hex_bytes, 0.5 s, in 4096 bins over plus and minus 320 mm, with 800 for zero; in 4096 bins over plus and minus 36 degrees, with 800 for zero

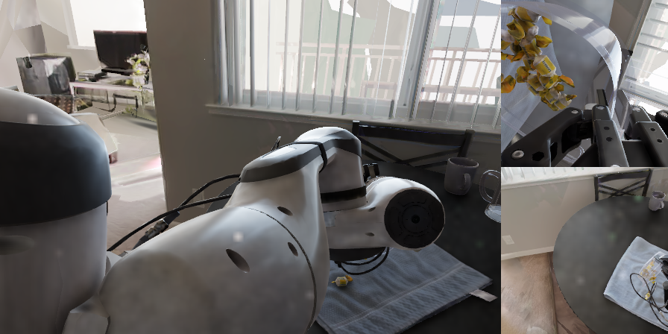R 259 339 630, 20 40 90, -12 -90 43, 15. Camera 531, 1 41 91, 100 -2 0

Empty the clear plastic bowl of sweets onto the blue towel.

78C8398DC72E7FCA3CFFC
